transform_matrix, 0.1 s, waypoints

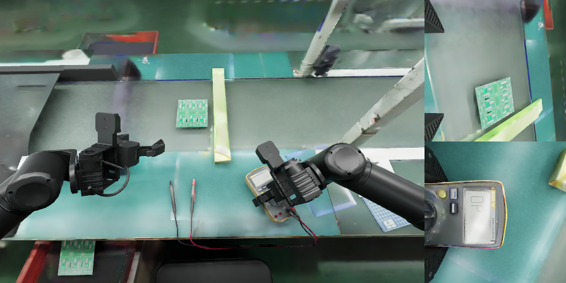R 337 -192 27, 9 4 -99, 44 -90 0, 86. L 501 217 137, 69 -14 -71, -19 -98 1, 107. Camera 158 4 717, 50 -1 -87, -2 -100 0
right matrix: 0.893 0.442 0.091 0.337 0.439 -0.897 0.044 -0.192 0.101 0.001 -0.995 0.027; gripper: 0.086
left matrix: 0.695 -0.192 0.693 0.501 -0.131 -0.981 -0.140 0.217 0.707 0.007 -0.708 0.137; gripper: 0.107

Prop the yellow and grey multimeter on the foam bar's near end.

right matrix: 0.890 0.445 0.097 0.349 0.442 -0.896 0.053 -0.169 0.110 -0.004 -0.994 0.053; gripper: 0.072
left matrix: 0.695 -0.191 0.693 0.501 -0.131 -0.982 -0.139 0.218 0.707 0.006 -0.708 0.137; gripper: 0.108
